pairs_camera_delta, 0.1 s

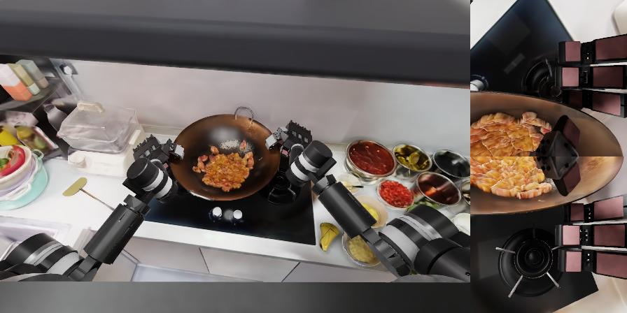R 171 -40 975, -68 -41 61, 61 16 78, 9, tips -21 93 161, -33 110 140, -39 118 106, -36 138 82. L -256 10 943, 51 -51 69, 68 -25 -69, 8, tips -18 -100 156, -34 -117 137, -40 -122 102, -39 -141 77. Base. Camera 937, 0 -62 -79

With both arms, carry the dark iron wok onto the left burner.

R: position x=+0 y=+0 z=+0 rotation rx=+0.0 ry=+0.1 rz=-0.2 grip=-1 thumb thumb_x=+0 thumb_y=+0 thumb_z=+0 index index_x=+0 index_y=+0 index_z=+0 middle middle_x=+0 middle_y=+1 middle_z=+1 ring ring_x=+0 ring_y=+0 ring_z=+0 | L: position x=+0 y=+0 z=+0 rotation rx=+0.0 ry=+0.0 rz=+0.1 grip=-1 thumb thumb_x=+0 thumb_y=+0 thumb_z=+0 index index_x=+0 index_y=+0 index_z=+0 middle middle_x=+0 middle_y=+0 middle_z=+0 ring ring_x=+0 ring_y=+0 ring_z=+0 | base forward=+1 left=+6 turn_left=+1.1
